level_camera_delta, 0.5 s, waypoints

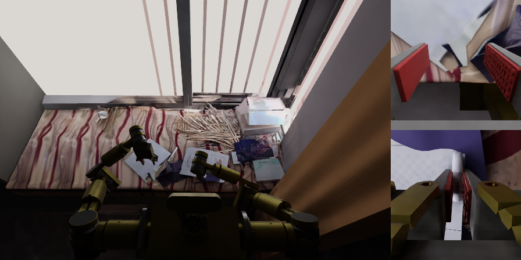R 29 1323 565, 1 99 10, -22 10 -97, 8. L -287 1231 613, 0 100 1, 100 0 -2, 56. Camera 1358, 0 82 57, 100 1 0

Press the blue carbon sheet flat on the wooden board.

R499500500500500500528 L500500500500500500502
